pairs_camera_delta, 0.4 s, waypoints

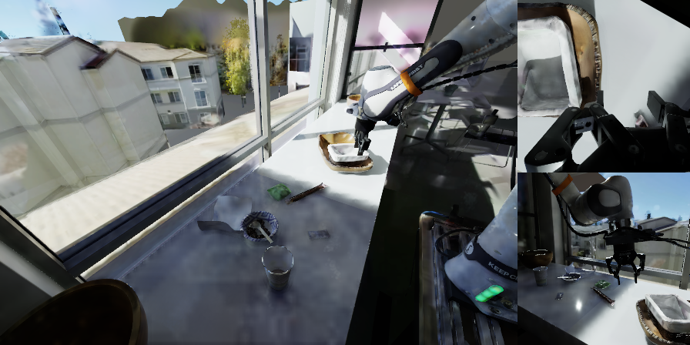R 460 -104 870, 14 74 66, -12 67 -73, 57. Camera 615, -6 -83 -56

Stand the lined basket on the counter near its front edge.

position x=+21 y=-33 z=+74 rotation rx=+1.4 ry=-6.6 rz=-1.4 grip=-1
